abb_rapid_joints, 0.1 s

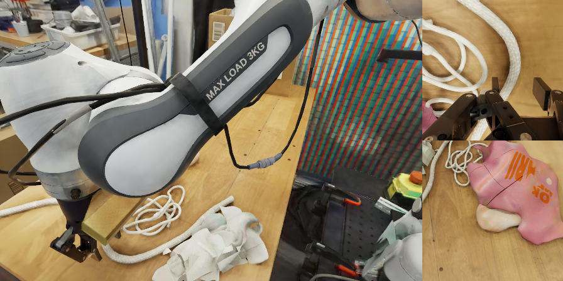R joints 17 40 23 -90 -19 126 41, 570 409 34, 0 0 -100, -10 100 0, 42. Camera 291 539 447, 39 -72 -57, -87 -50 4
MoveAbsJ [17.1,39.8,22.9,-89.6,-19.1,126.2,40.7], vmax, fine, tool0;
g_MoveTo 42.0;

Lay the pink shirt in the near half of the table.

MoveAbsJ [16.4,37.9,23.7,-89.7,-18.2,124.3,40.0], vmax, fine, tool0;
g_MoveTo 42.5;
